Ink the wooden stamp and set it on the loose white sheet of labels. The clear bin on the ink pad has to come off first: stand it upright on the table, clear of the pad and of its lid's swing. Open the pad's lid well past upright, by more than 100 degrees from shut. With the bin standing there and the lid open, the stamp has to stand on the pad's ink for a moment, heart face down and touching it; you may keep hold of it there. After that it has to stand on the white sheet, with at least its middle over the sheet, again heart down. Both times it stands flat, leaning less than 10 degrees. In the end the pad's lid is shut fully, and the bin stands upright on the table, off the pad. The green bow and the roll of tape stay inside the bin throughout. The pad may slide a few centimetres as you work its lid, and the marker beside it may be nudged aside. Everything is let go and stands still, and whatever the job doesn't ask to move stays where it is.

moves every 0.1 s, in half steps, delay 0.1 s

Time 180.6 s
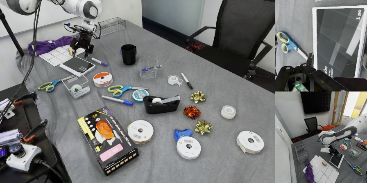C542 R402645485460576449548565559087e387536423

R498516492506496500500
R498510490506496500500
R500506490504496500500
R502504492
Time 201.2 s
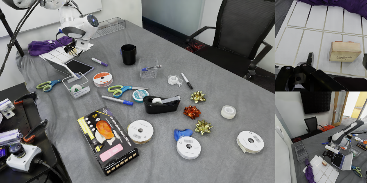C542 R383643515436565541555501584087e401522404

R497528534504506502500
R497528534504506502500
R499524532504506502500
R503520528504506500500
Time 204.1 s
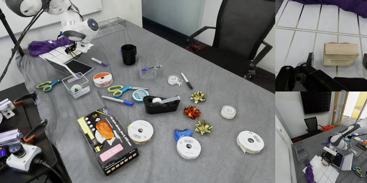C542 R382648520437564544557501582087e402528406

hold
hold
hold
hold
R500500500500500500460
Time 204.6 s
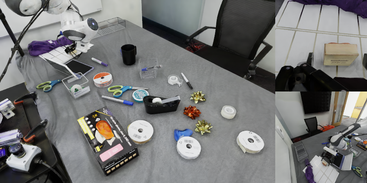C542 R382647520437564544557501582087e402527406

R500500500500500500460
R500500500500500500460
R500500500500500500460
R500500500500500500460
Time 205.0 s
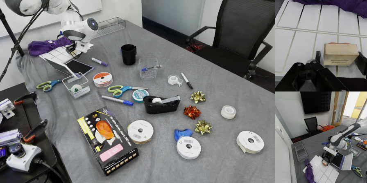C542 R382647520437564544557501582059e402527406

R500500500500500500460
R498502500500498500460
R500500500500500500460
R500500500500500500460
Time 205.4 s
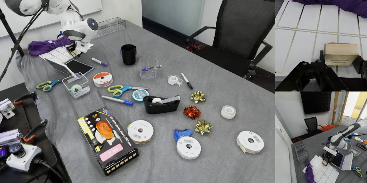C542 R382647520437564544557501582052e401527406

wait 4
R500474498492498486490
R502446494487496472490
R506444482479492458490
R509450468473492447490
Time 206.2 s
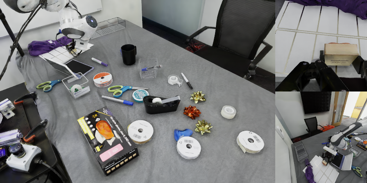C542 R382644520439568542557500582052e399523407

R513470452471492443490
R517486440471492441490
R521496432471492443490
R523502430473492445490
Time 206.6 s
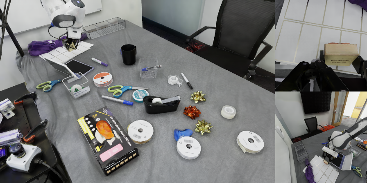C542 R383639515457585529553498584052e386509410

R523500432475492445490
R521500434475492445490
R517498438475490447490
R515496440477490448490
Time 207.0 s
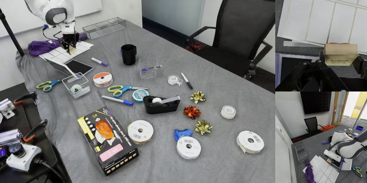C542 R387640505480597515550497586052e372500412

R513496444477490448490
R513498444477490450490
R511498444477488450490
R511498444477488450490
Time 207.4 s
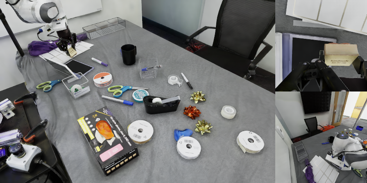C542 R390640496505600502547496588052e359496414

R513498442475488449490
R511498442473488451490
R513498446473488451490
R513500452473486451490
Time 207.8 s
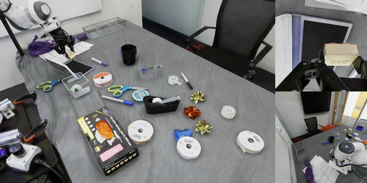C542 R392640487529595490543496590052e347494415

R513518466473486451490
R512536482475486453490
R512542498479488462490
R514546512485488470490
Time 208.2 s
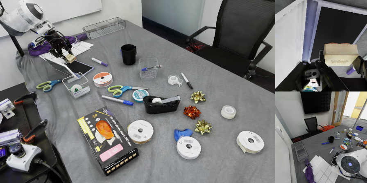C542 R393641479548585480540499591052e338496417

R516540522488488476490
R517534526490488480490
R515528526490488484490
R511526526492488486490
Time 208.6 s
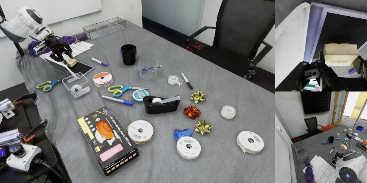C542 R393646477555580477540499592052e333501422

R507526526494488490490
R506526524496490490490
R506522522496490492490
R504518524496488492490
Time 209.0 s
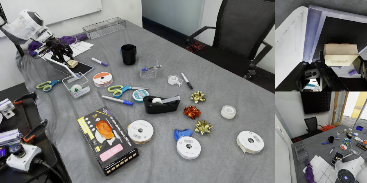C542 R394648478557579476540500592052e333504424

R504514524496488494490
R502512524496488494490
R502512524496488494490
R502512524496488494490
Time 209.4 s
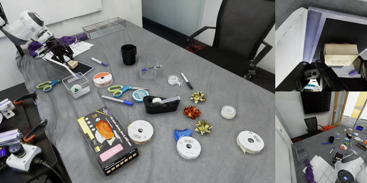C542 R394649478557578476539500592052e332505424

R502512520496490494490
R502510514498494496490
R502506508
R502506504
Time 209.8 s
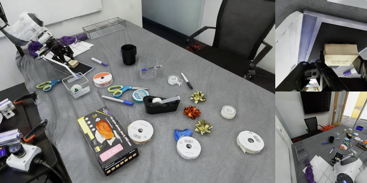C542 R394650480560576477535500594052e331507425

R502506502
R502506500
R500506498
R500506498
R500506498
R498464508
R494422516500498502490
R483422544500492502490
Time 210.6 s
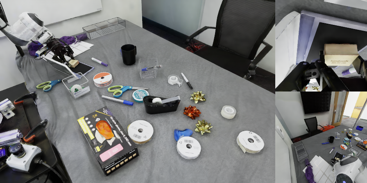C542 R394649481561576478535499594052e331507425

R473428561498486502490
R462448573498482502490
R469466549496486502490
R469480551494486502490
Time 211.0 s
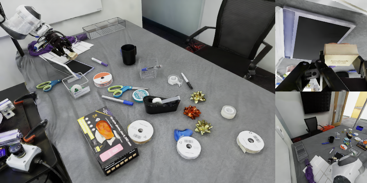C542 R392642492562576483529497596052e330505424

R473488559494484502490
R470492575494482502490
R479494556494486500490
R477494562494486500490
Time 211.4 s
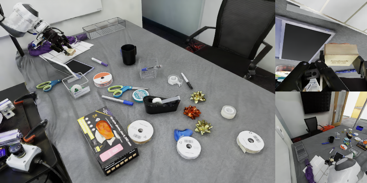C542 R387641502563576488521498598052e329507426

R477496568494484502490
R472494579496482502490
R479492560496488502490
R483504556496490502490
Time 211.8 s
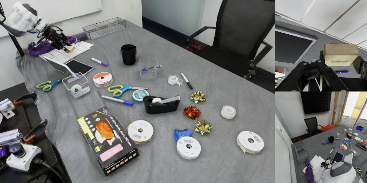C542 R383641512565576494513498599052e328512428

R485512550494490502490
R485516550494490502490
R489514540494492502490
R496516524494496504490
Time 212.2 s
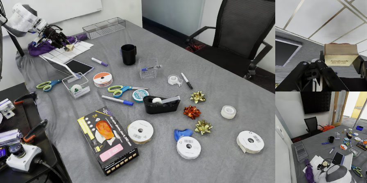C542 R380643520566576497507498600052e327517431

R500518510494498504490
R502518502496500504490
R502516500496502504490
R500512500496502504490
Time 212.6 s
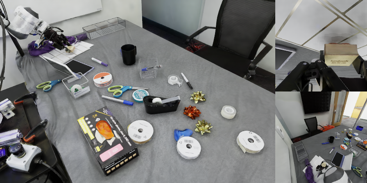C542 R380648522566575498505499600052e327521433

R498510500498502506490
R498510500498502506490
R496514498498502506490
R494512498498502506490
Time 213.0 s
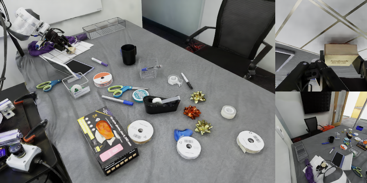C542 R380649522566575497505499600052e327523434

R492510496498502506490
R492508496498502506490
R490506496498502506490
R490506496498502506490
R490506496498502506490
R490506496498502506490
R490506496498502506490
R490506496498502506490
R490506496498502506523
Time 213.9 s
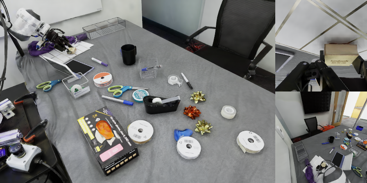C542 R381650522567575497505499600052e327524434

R490506496498502506523
R490506496498502506523
R492504496498502506516
R494502498498502504507
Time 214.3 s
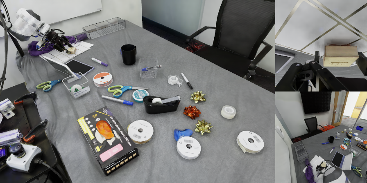C542 R380651522566575497505499600071e328524434

R494500498
R496498498
R498496498
R500496498
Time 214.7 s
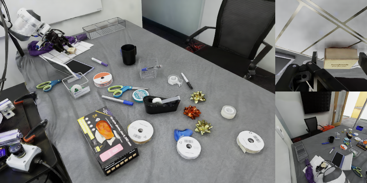C542 R379651522564576496506500600075e328524434

R502496498
R502496498
R502496500
R494454488500498502500
R486414478500498506500
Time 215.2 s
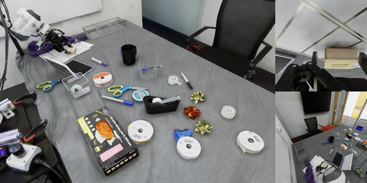C542 R379651522564576496506500600075e328523434

R469412453500494512492
R454422425498494518492
R440444399498492522495
R450466411498492520500
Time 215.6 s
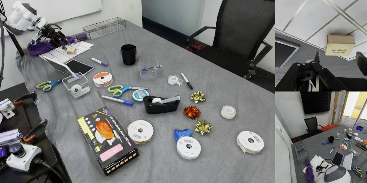C542 R376642520561579497504501600066e329515430

R450474407500490520492
R450476407500490522492
R444476401500490524494
R456476417502492520500
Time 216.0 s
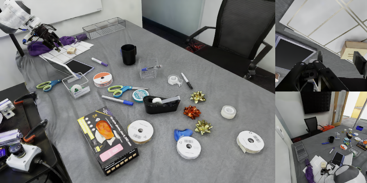C542 R368640510554584497500504600058e329505424

R452472417502492522492
R450472413502490522492
R444472405501490526494
R456476419502492522500
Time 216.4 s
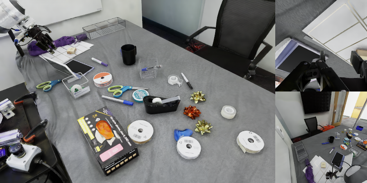C542 R360638499546589498494505600050e331496416

R454474417502492522492
R452472415502492524492
R446472407501492526494
R458474421504494522500
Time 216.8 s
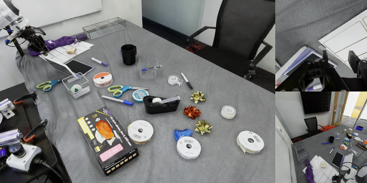C542 R354636490539592499490506599042e333490411

R464474415504492524491
R466476407503492526491
R466476399501490530492
R482478392501488534492
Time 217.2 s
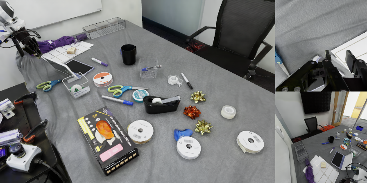C542 R348634480530595499486506599033e335485403

R496478388501486540492
R508480402503488534495
R528482405505488530495
R538484407505488528495
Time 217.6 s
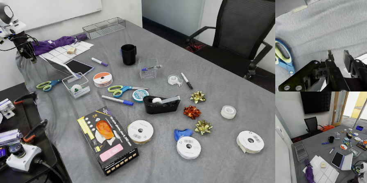C542 R347634467513599497478505597024e341480395

R538486413506490524495
R552486419506494516500
R562488425506498506500
R570490427508500502500
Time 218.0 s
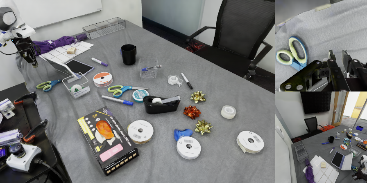C542 R353634456501600497473504596019e345477389

R553490443508502500500
R563482469508502500500
R572474493508502498500
R570472507506502498500
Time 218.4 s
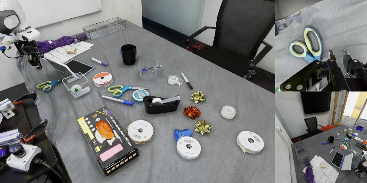C542 R362634449500600497472503596019e347476386

R571468527506504498500
R567464545
R559466551
R561474559
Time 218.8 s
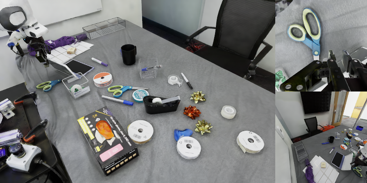C542 R372630454500600500472500596019e349476385

R565484565
R569492565
R573506570
R575518574
